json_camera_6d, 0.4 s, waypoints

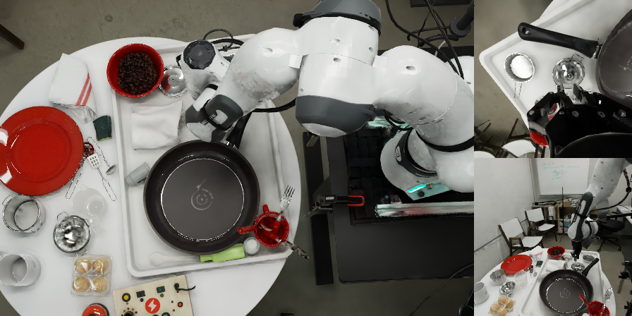R -80 -143 1463, 0 22 98, -29 94 -21, 31. Camera 1497, 0 -22 -98
{"arm": {"position": [-0.080, -0.143, 1.463], "rotation": [0.958, 0.278, -0.066, -0.286, 0.936, -0.205], "gripper": 0.031}}

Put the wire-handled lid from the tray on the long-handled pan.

{"arm": {"position": [-0.184, -0.237, 1.505], "rotation": [0.956, 0.284, -0.069, -0.292, 0.935, -0.203], "gripper": 0.032}}
